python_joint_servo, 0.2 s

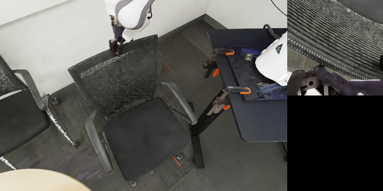R joints -10 47 -6 -99 6 145 20, 630 -172 162, -2 1 -100, 65 76 -1, 88. Camera 560 415 755, -2 -48 -87, -100 4 0
arm.servo_j([-0.176, 0.825, -0.103, -1.724, 0.106, 2.530, 0.352])
arm.gripper.move(0.088)

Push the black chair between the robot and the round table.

arm.servo_j([-0.129, 0.763, -0.134, -1.828, 0.141, 2.586, 0.504])
